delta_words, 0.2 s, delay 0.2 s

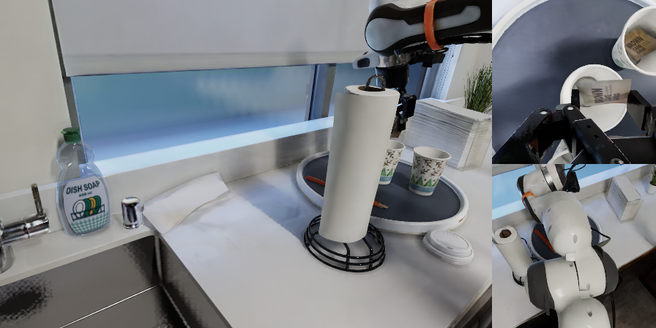R 414 226 817, 30 95 7, 25 -1 -97, 49. Camera 416, 2 41 91, 100 -5 0

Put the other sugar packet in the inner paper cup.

R left 1 down 43 away 1 tipleft 1 close 10
